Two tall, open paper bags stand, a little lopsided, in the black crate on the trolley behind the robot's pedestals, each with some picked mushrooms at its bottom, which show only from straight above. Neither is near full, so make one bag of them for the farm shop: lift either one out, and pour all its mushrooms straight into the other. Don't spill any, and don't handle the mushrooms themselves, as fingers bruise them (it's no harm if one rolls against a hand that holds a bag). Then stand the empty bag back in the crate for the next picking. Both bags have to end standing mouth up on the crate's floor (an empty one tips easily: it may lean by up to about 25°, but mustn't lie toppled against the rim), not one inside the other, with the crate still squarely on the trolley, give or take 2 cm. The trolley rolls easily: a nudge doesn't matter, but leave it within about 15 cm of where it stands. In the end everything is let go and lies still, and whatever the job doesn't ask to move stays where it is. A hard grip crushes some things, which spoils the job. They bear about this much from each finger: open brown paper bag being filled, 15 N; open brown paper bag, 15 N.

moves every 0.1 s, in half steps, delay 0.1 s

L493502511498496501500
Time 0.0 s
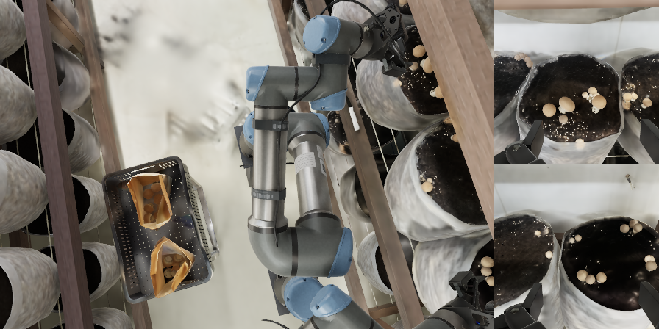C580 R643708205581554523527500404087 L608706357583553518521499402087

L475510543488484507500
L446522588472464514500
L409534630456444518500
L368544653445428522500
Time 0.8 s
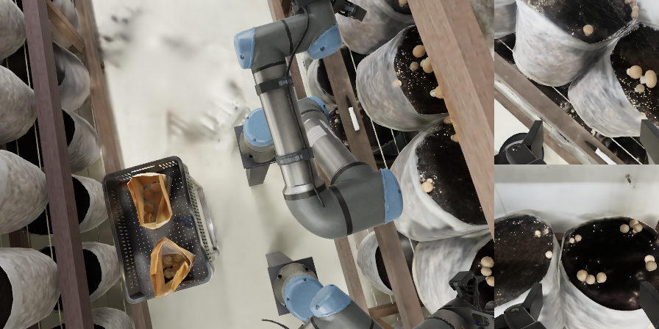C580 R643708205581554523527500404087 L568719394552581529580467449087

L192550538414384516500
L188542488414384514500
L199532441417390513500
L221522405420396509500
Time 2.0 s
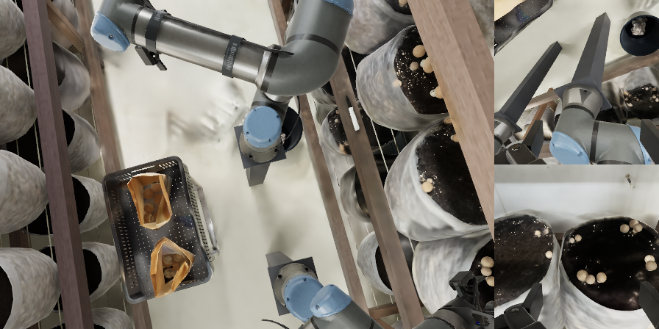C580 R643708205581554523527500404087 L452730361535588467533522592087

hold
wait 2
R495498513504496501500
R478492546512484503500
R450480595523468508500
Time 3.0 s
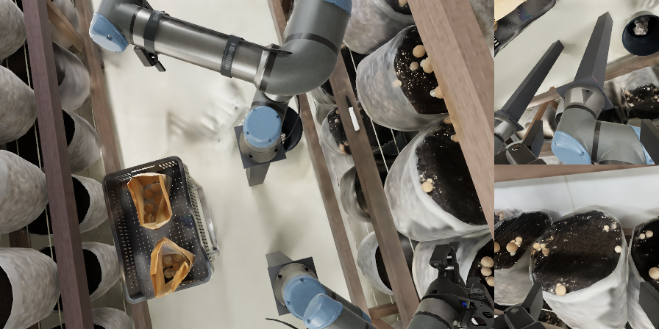C580 R626701231562552559555525420087 L452729361535587466533523592087

R266426614542412539500
R251420569537410542500
R252420520530410544500
R271424475523414543500
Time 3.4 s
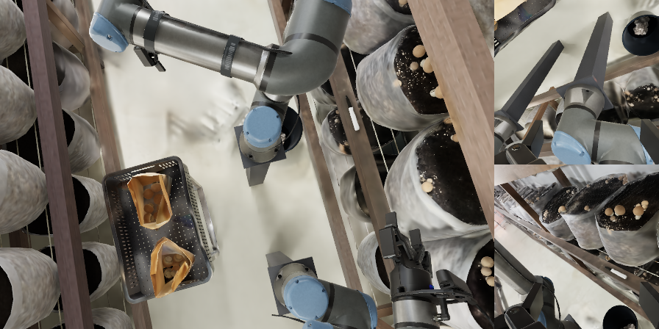C580 R584688250507541591576557468087 L452729361535587466533523592087

R302432443513420538500
R344444429509432531500
R387458431504446524500
R436474451503466515500
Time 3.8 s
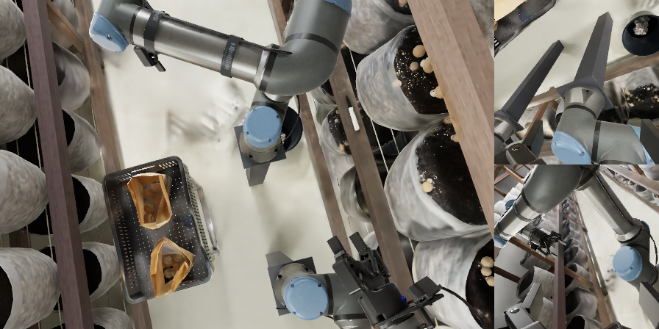C580 R549677241456528585566575509087 L452729361535587466533523592087

R473486475501486506500
R496496493
hold
hold
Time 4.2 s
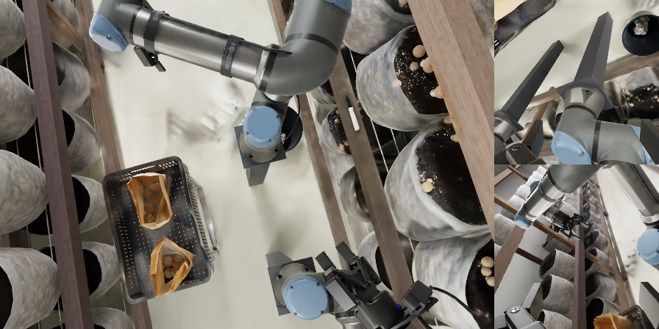C580 R544674236446525580561578516087 L452729361535587466533523592087

hold
hold
R492512515494496501500
R470546554477488501500
R435600606453476499500
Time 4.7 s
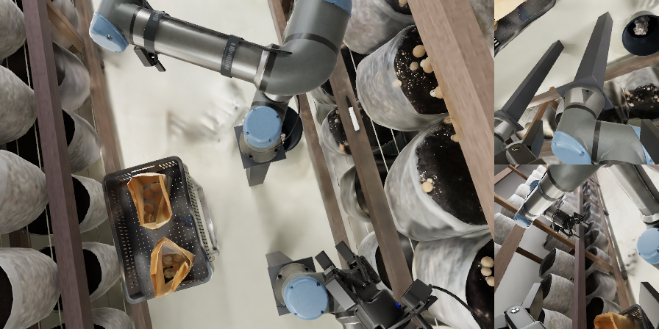C580 R543676238445527579560578516087 L452729361535587466533523592087

R395656633429468495500
R360702626415462487500
R338732590411462476500
R341742546415464469500
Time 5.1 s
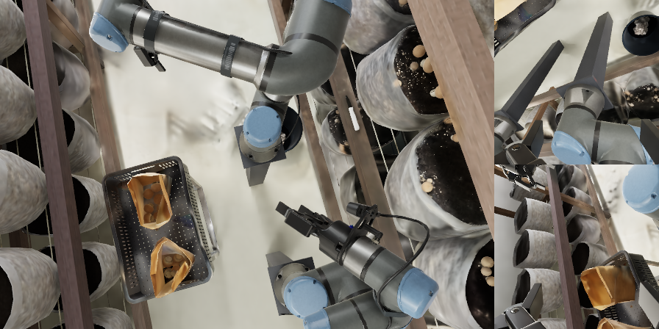C580 R523704259434558548563577493087 L452729361535587466533523592087

R360724501426468465500
R396682479444474468500
R436618474464482477500
R475556486484492488500
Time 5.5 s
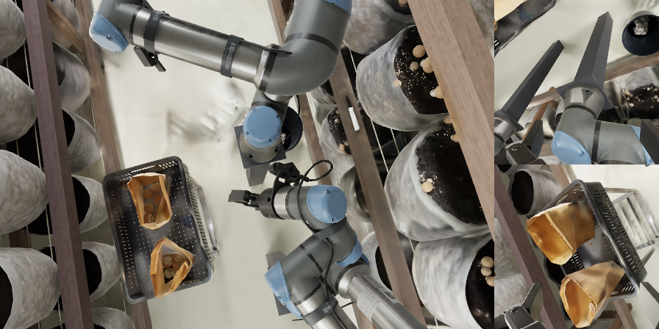C580 R500741261443582505580556478087 L452729361535587466533523592087

R493516494
hold
hold
hold
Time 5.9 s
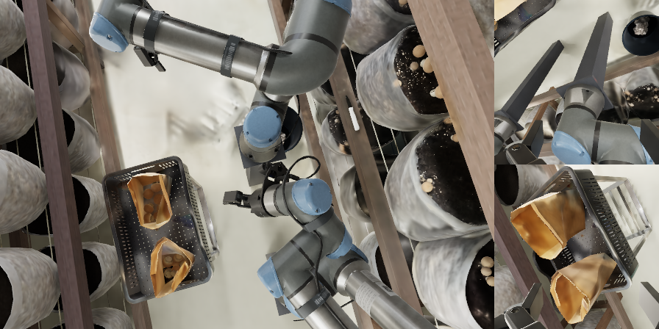C580 R497746259446584500582552477087 L452729361535587466533523592087

hold
R493504504500498498500
R469514519502496490500
R433528537507490481500
R391544552513484472500
R351558552518480467500
R315574541523476464500
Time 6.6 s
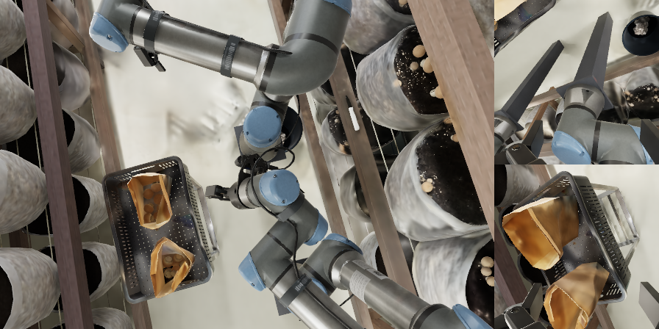C580 R484752266457590501589542486087 L452729361535587466533523592087

R287586520529474466500
R273594494534472469500
R271598467537474474500
R288594442536476478500
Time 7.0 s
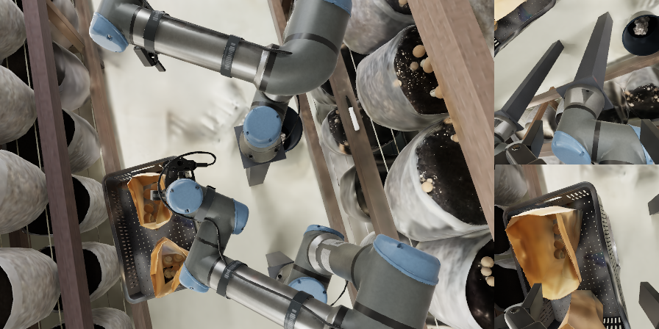C580 R446767269476596513597523507087 L452729361535587466533523592087

R316588428535478484500
R360568431527482490500
R413546450517488496500
R461518476506494499500
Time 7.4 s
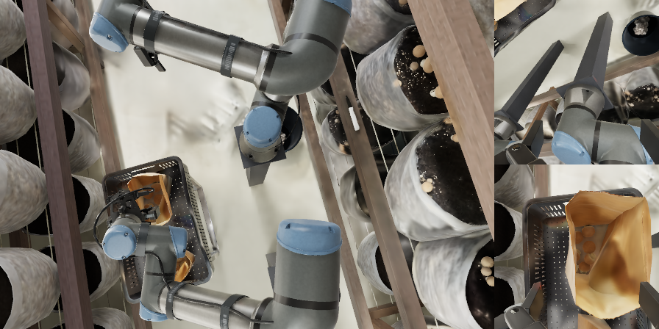C580 R415782257482594530597511523087 L452729361535587466533523592087

R489506495
hold
hold
hold
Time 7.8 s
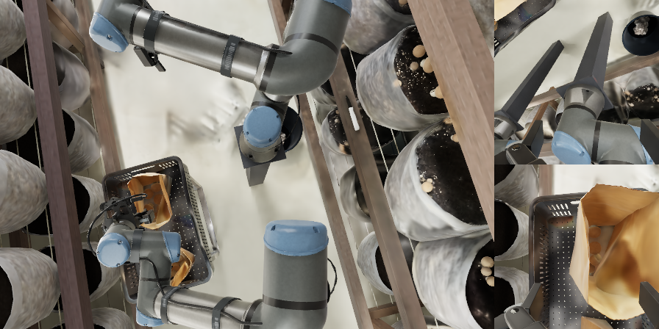C580 R412784255482593531596510525087 L452729361535587466533523592087

hold
R498506501504502499500
R495522503514502501500
R490542506528502503500
R492556506540502506500
R492554506545504509500
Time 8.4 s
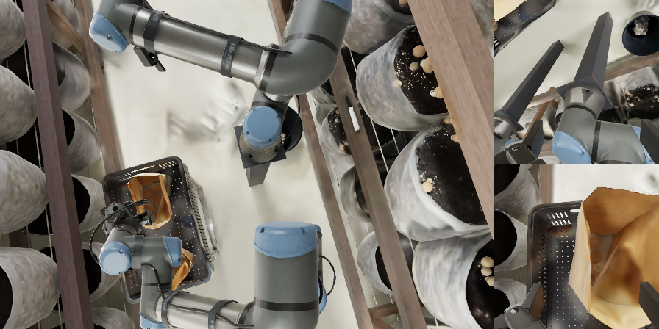C580 R411788256481589542596509525087 L452729361535587466533523592087

R498544501548504514500
R502530499544502515500
R505518495536500513500
R505508497522500510500
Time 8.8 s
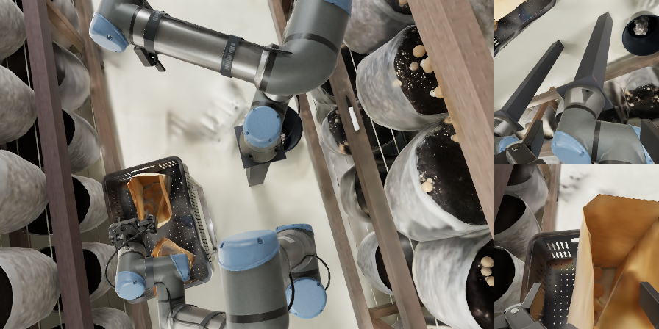C580 R410796257475572565596509526087 L452729361535587466533523592087

R502504499511500505500
hold
hold
hold
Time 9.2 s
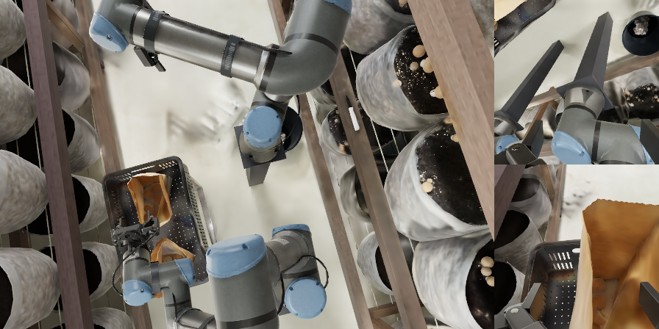C580 R411796256473566570596510527087 L452729361535587466533523592087

hold
R501504504500500500460 L500500500500500500460
R500508508500500500460 L500500500500500500460
R500512510500500500460 L500500500500500500460
R498512508500500500474 L500500500500500500460
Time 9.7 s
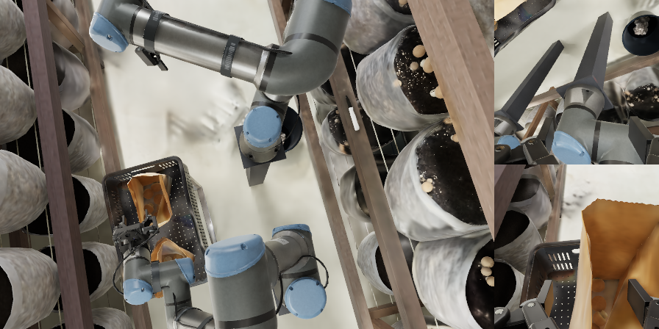C580 R411797257473566570596510527063 L452729361535587466533523592062

R498510508500500500489 L500500500500500500460
R498508508 L500500500500500500460
R499504504 L500500500500500500467
R497504503500500500478 L500500500500500500484
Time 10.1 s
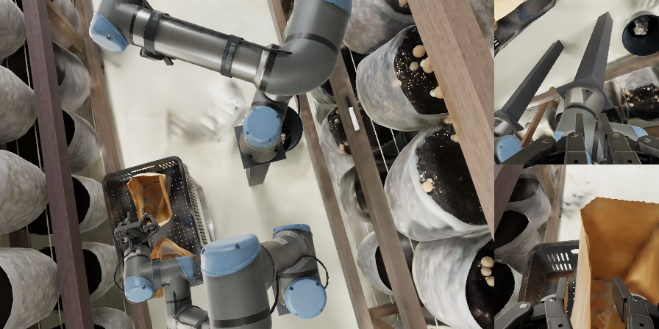C580 R410799258473566570596510527044 L452729361535587466533523592012

R497504503500500500478 L500500500500500500492
R497506505500500500479
R497504505500500500494
R497504505
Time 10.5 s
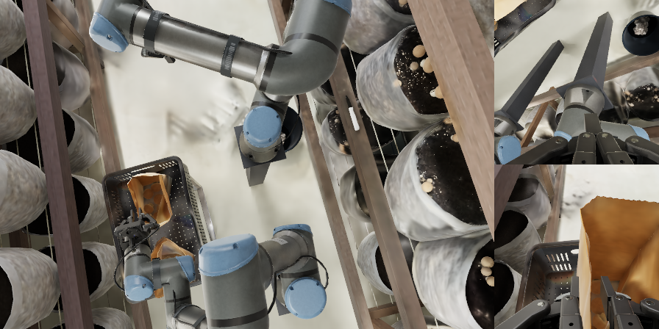C580 R410800259473566570596510527022 L452729361535587466533523592000

R497504505
R497504503
R497504503
R497502503
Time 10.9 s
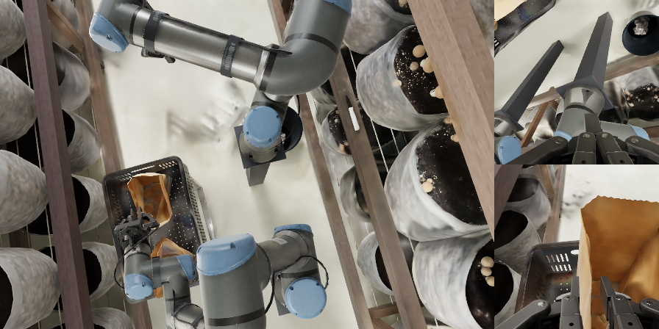C580 R410800260473566571596510527022 L452729361535587466533523592000

R499504506
R497504503
R497504503
R497502503
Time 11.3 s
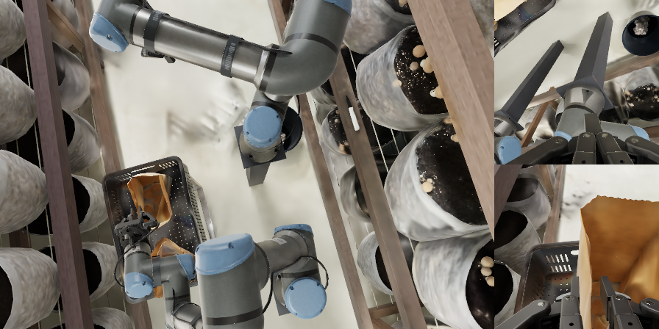C580 R409801261473566571596510527022 L452729361535587466533523592000

R499502506
R499502504
R498502501498500500486
R498502500498500500486
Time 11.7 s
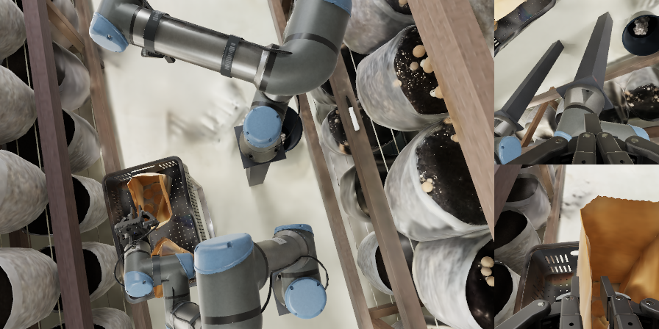C580 R409801261473566570596510527021 L452729361535587466533523592000

R498500500500500500487
hold
hold
hold
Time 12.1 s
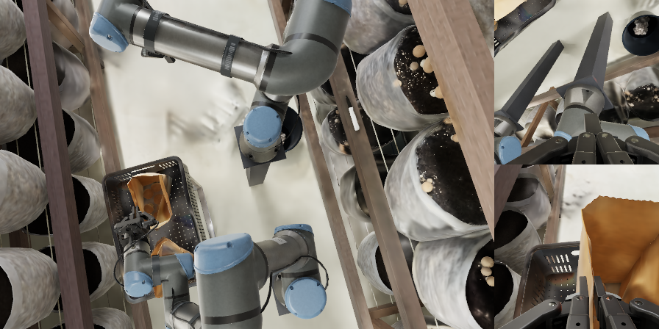C580 R409801261473566570596510527008 L452729361535587466533523592000

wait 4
R500502500500500500494
R500502500500500500494
R500500500500500500494
hold
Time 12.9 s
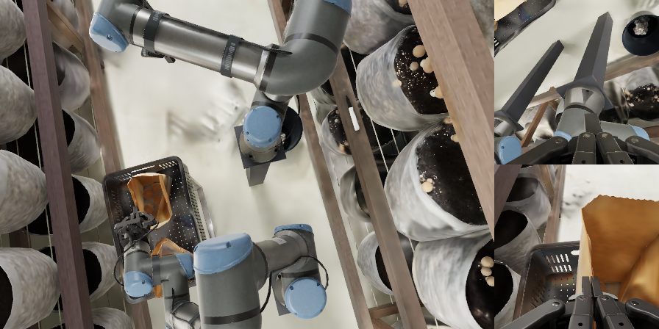C580 R409802261473566570596510527003 L452729361535587466533523592000

hold
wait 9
R500500500500500500519
R500500500500500500519
R500500500500500500518
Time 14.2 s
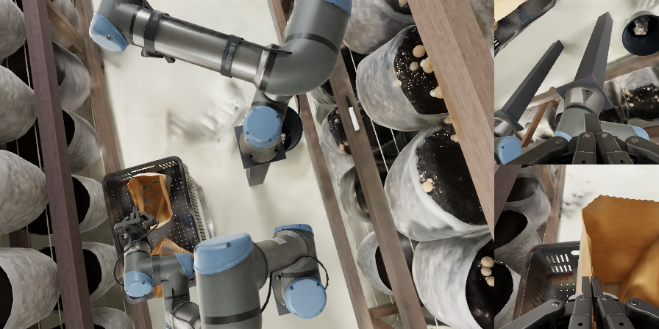C580 R409802261473566570596510527009 L452729361535587466533523592000

R500500500500500500506
hold
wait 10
R500498500500496502500
R500494500499492506500
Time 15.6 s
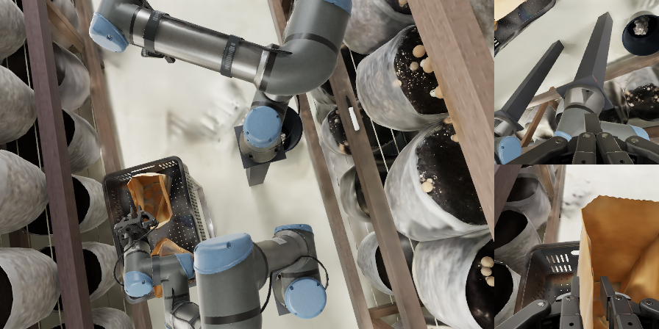C580 R409802261473566570596510527021 L452729361535587466533523592000

R500494500499494506486
R500498502499498504486
R500500502500500500487
hold
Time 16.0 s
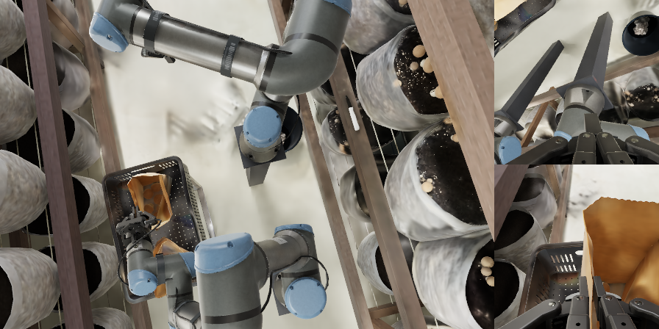C580 R409801261469566569595513530007 L452729361535587466533523592000

hold
hold
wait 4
R500500500500500500494
R500500500500500500494
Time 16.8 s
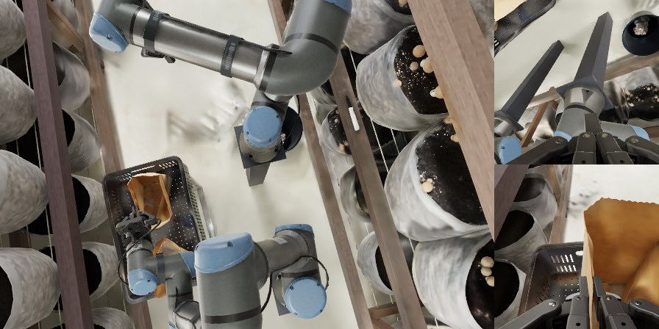C580 R409801261469566569595513530007 L452729361535587466533523592000

R500500500500500500495
hold
hold
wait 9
R500500500500500500520
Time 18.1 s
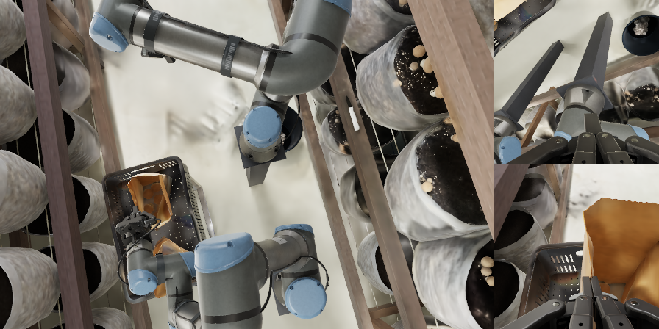C580 R409801261469566569595513530002 L452729361535587466533523592000

R500500500500500500520
R500500500500500500518
R500500500500500500506
hold
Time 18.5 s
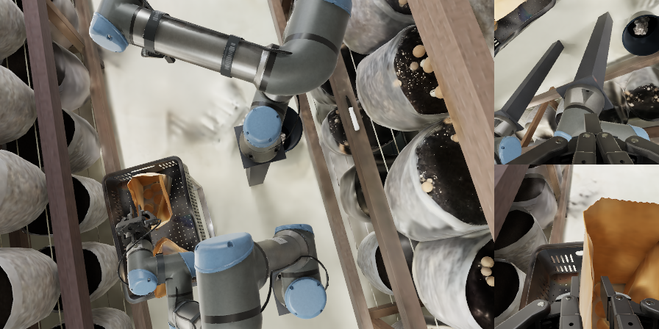C580 R409801261469566569595513530022 L452729361535587466533523592000

hold
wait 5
R500500500500500500486
R500500500500500500486
R500500500500500500487
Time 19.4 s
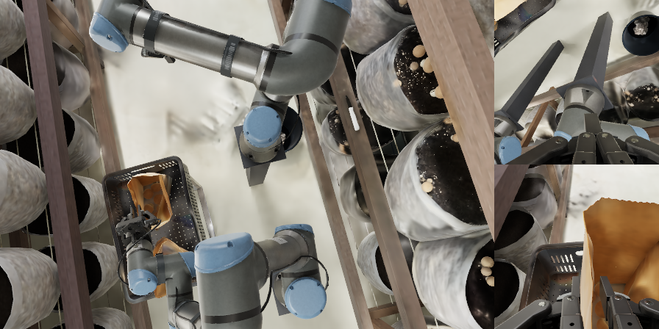C580 R409801261469566569595513530014 L452729361535587466533523592000

hold
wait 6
R500500500500500500494
R500500500500500500494
R500500500500500500494
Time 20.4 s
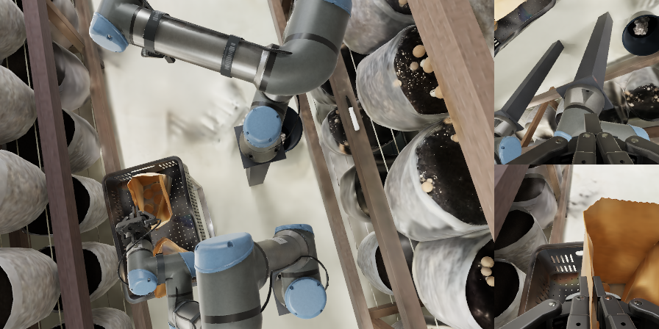C580 R409801261469566569595513530005 L452729361535587466533523592000

hold
hold
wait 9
R500500500500500500520
R500500500500500500520
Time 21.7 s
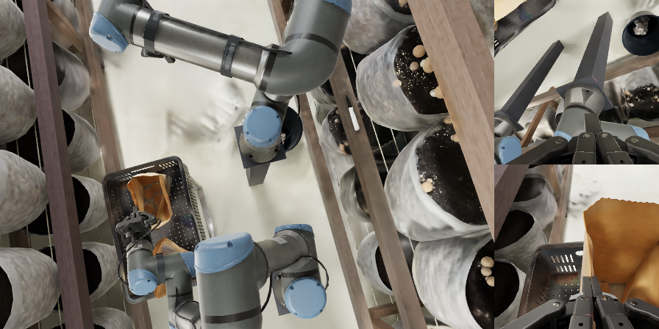C580 R409801261469566569595513530002 L452729361535587466533523592000

R500500500500500500519
R500500500500500500507
hold
hold
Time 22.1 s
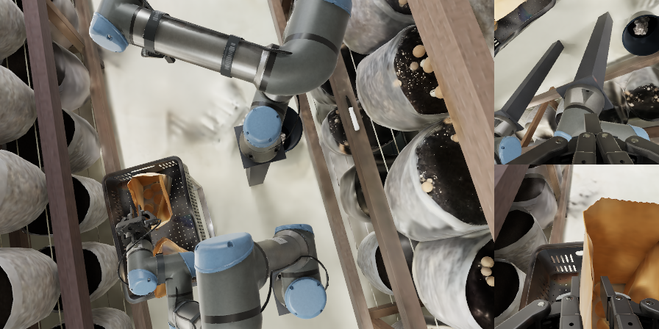C580 R409801261469566569595513530022 L452729361535587466533523592000

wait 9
R500498500499502506500
R500498500497502512500
R500498500498502510486
R500500498499500504486
R500500498500500500487
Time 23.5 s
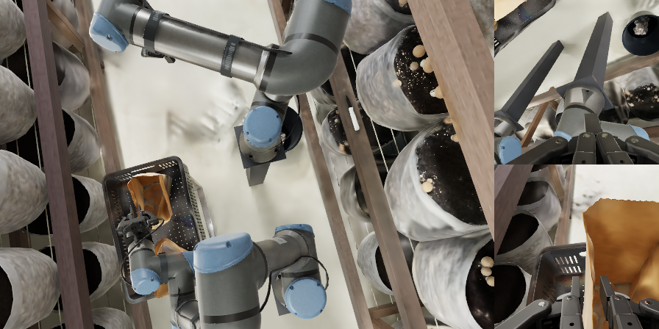C580 R409800261467565569594518529014 L452729361535587466533523592000

hold
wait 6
R500500500500500500494
R500500500500500500494
R500500500500500500494
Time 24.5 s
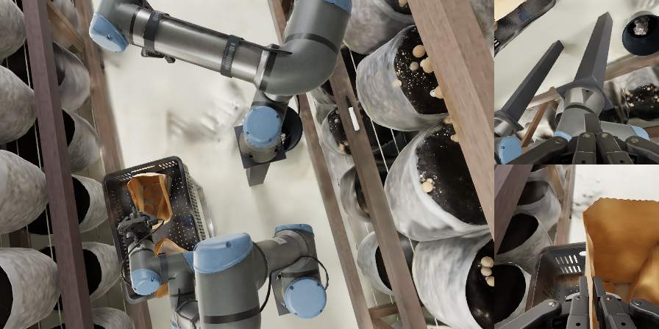C580 R409801261467565569594518529005 L452729361535587466533523592000

hold
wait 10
R500488500
R500476500
R500446500
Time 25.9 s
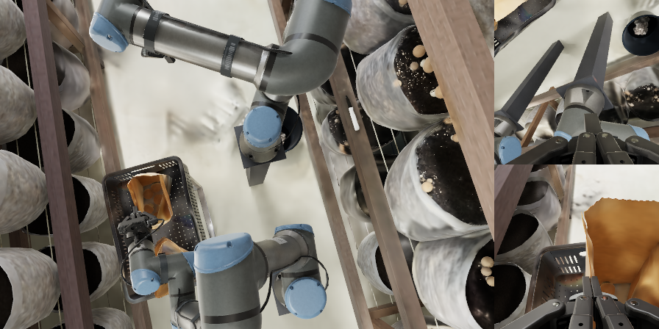C580 R409799261467565569594518529002 L452729361535587466533523592000

R498424501
R498394501
R498384500
R500420500
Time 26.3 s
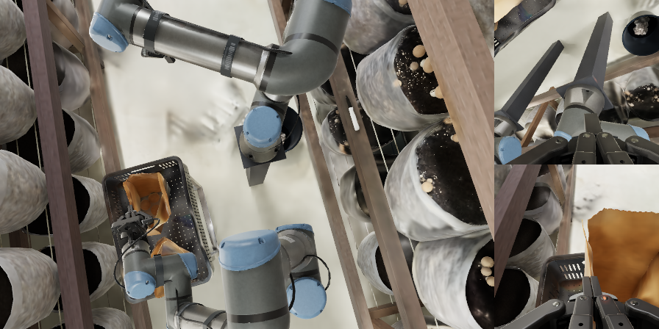C580 R409785261467565569594518529002 L452729361535587466533523592000

R500466500
hold
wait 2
R500456500
R498410500
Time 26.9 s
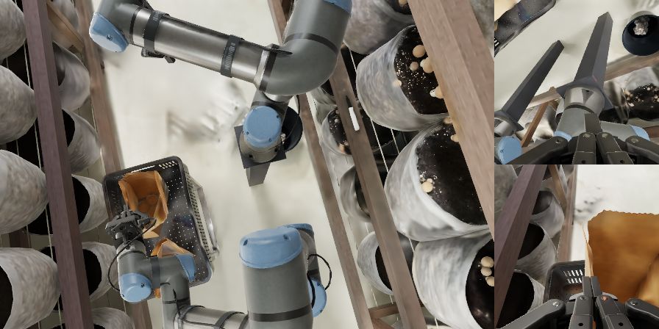C580 R409777261467565569594518529002 L452729361535587466533523592000

R497370497
R497372495
R497372489
R495372486
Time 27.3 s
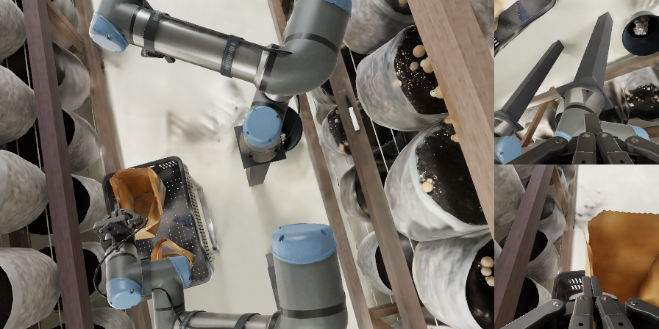C580 R409757261467565569594517529002 L452729361535587466533523592000

R496372483
R496372483498500501498
R496374474
R493374469
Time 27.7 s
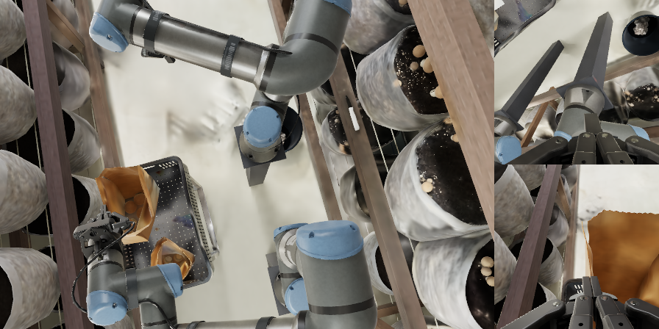C580 R408734258467565568594518529002 L452729361535587466533523592000

R496378458498500500498
R499380452
R502400451496486499498
R503420455498472500498
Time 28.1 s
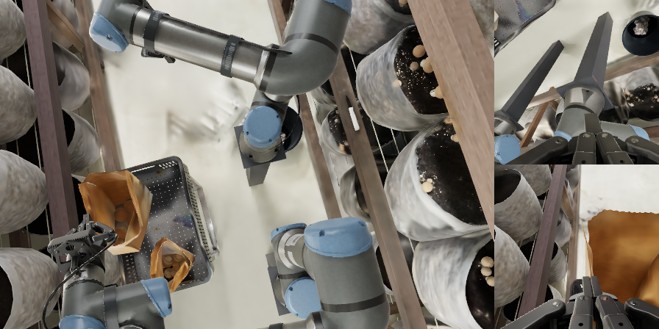C580 R407713250467566567594518529002 L452729361535587466533523592000

R506442460496460499498
R507450463498460500498
R510462467498458500498
R511466470500458500498
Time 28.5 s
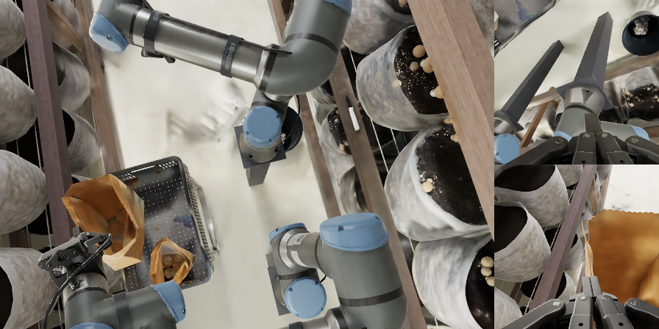C580 R408702243453568556585518550002 L452729361535587466533523592000

R513470472498460500498
R512470474499460498498
R514472475499460498498
R515472473500458500498
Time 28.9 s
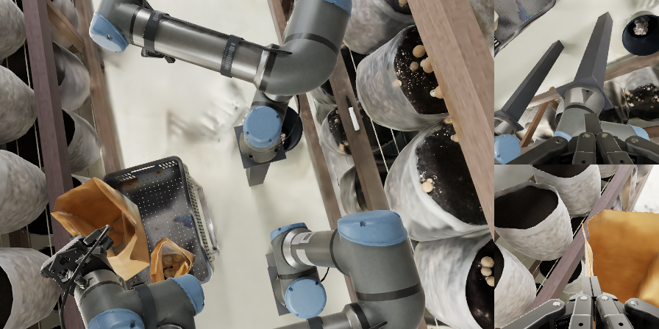C580 R410697238440569542569518570002 L452729361535587466533523592000

R517472473500460500498
R518472476500460500498
R520474476500460500498
R520470476500460500498
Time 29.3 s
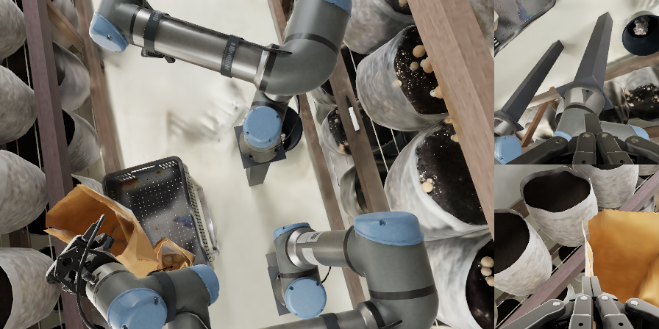C580 R413692233432569525549517585002 L452729361535587466533523592000

R522470477500460500498
R524470477500460500498
R528468478498458500498
R528466476500458500498
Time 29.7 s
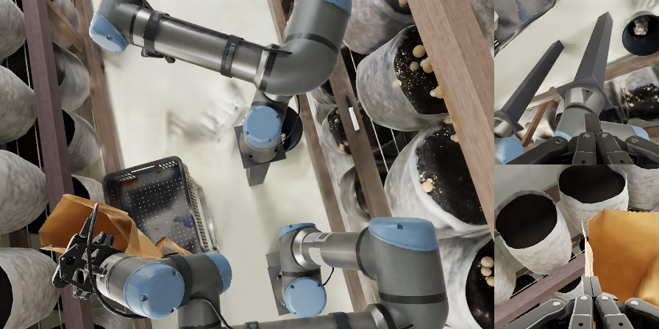C580 R417687228428569507526518595002 L452729361535587466533523592000

R532464477500460498498
R532466477500460500498
R538462478500460500498
R538462478500458500498
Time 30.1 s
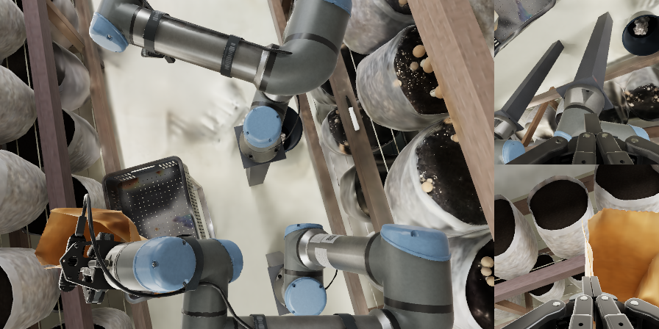C580 R423681224429570488501518598002 L452729361535587466533523592000

R543458476500460498498
R546452478500460500498
R555448476500460500498
R559444479500458500498
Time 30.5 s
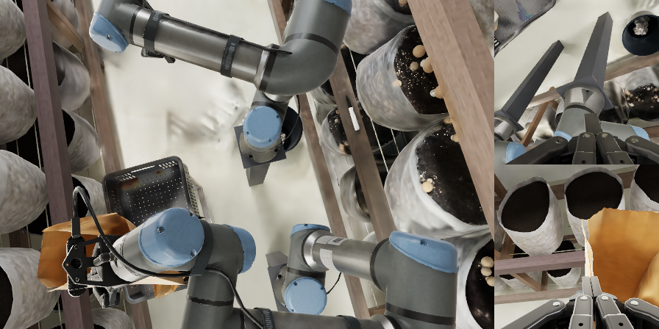C580 R431674220435570471476518595002 L452729361535587466533523592000

R568432475500460500498
R576424477500460500498
R586416478500464500498
R587412482500468500498
